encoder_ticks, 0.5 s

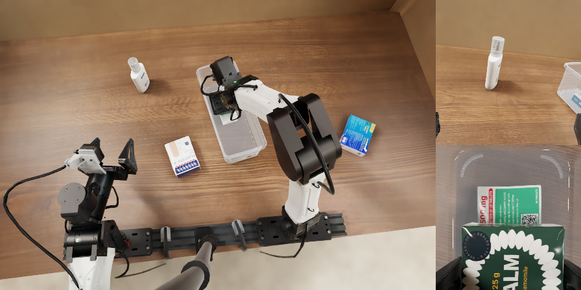R joints 22 110 68 -23 4 8, 405 -95 48, 41 9 -91, 22 -98 0, 67. L joints 0 2 0 -4 12 -9, 241 214 175, 97 -21 -11, -19 -96 19, 95. Camera -39 -44 858, 35 -2 -94, -8 -100 -1
2299,3300,2825,1781,2097,2142,67,2052,2067,2048,2000,2189,1946,95

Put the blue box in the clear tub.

2259,3171,2959,1545,2095,2144,66,2052,2067,2048,2000,2189,1946,95
